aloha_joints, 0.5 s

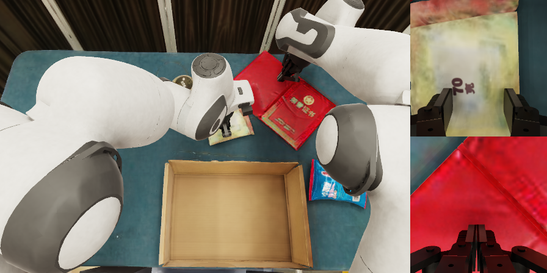R joints -4 48 0 -86 18 130 25, 697 -249 28, -3 24 -97, -100 -8 2, 2. L joints -15 29 -14 -123 -1 157 4, 505 -58 43, 3 -16 -99, -97 -26 1, 42. Camera 160 -12 849, 35 1 -94, 5 -100 0
[-0.264, 0.508, -0.248, -2.150, -0.025, 2.746, 0.068, 0.49, -0.062, 0.844, 0.006, -1.501, 0.312, 2.273, 0.440, 0.02]

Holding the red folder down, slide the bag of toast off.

[-0.224, 0.462, -0.284, -2.236, -0.065, 2.770, 0.099, 0.49, -0.062, 0.860, 0.009, -1.494, 0.316, 2.298, 0.435, 0.01]
